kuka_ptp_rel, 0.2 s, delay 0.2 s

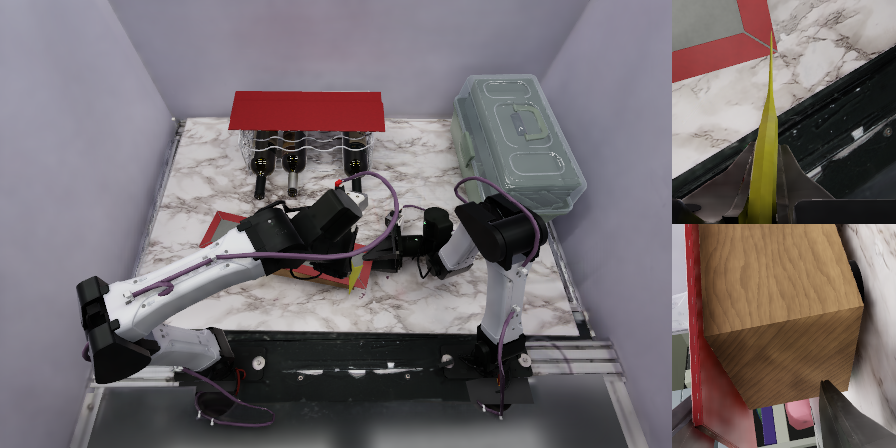R joints 19 121 31 70 -68 76, 238 -44 48, 3 99 -14, -11 -13 -98, 46. L joints -60 78 75 -53 -2 -36, 156 18 205, 32 -47 -82, -45 -84 31, 7. Camera -110 43 852, 49 -1 -87, -1 -100 0

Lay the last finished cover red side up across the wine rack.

R: GRIP(47.0)
L: GRIP(0.0)
